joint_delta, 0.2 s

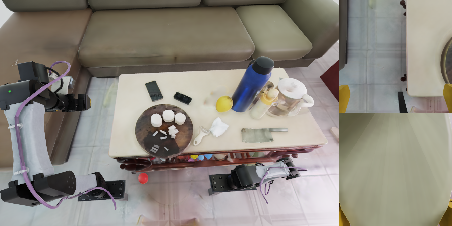R joints -82 198 83 52 -23 -37, 111 -619 42, 45 -35 -82, -63 -78 -1, 78. L joints 14 78 99 -83 7 12, 280 357 763, 48 -1 -88, 0 -100 1, 93. Camera -107 -3 1290, 53 -3 -85, -6 -100 0

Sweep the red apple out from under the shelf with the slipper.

R490503490532483503461
